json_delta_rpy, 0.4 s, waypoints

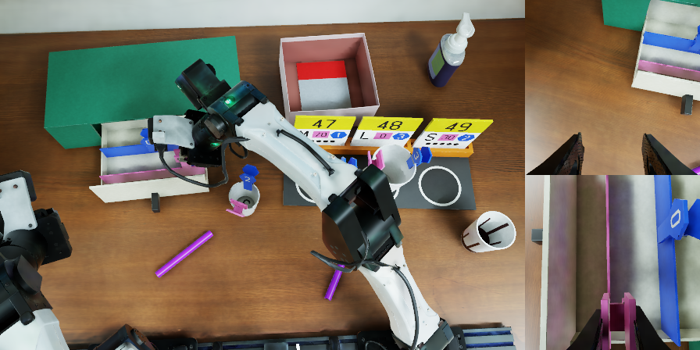R 374 167 110, 1 53 -85, 100 6 6, 17. L 212 360 241, 60 18 -78, 29 -96 0, 36. Camera 26 38 897, 35 -2 -93, -4 -100 1

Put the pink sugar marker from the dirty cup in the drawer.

{"right": {"position": {"x": 0.5, "y": 2.4, "z": -1.8}, "rotation": {"roll": 0.3, "pitch": 0.3, "yaw": 0.3}, "grip": 0.10}, "left": {"position": {"x": 0.2, "y": 0.3, "z": -0.5}, "rotation": {"roll": -0.1, "pitch": 0.1, "yaw": 0.0}}}
